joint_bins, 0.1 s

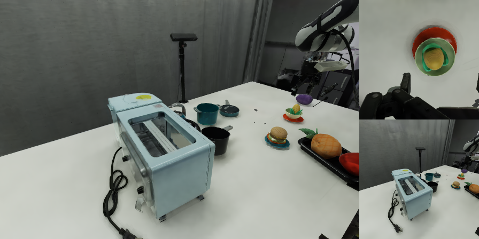R joints -15 47 -27 -80 25 123 -26, 596 -426 144, 1 0 -100, 37 93 0, 84. Camera 289 567 484, 70 -51 -50, -60 -80 -1

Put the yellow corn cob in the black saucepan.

126 130 130 129 128 130 120 212
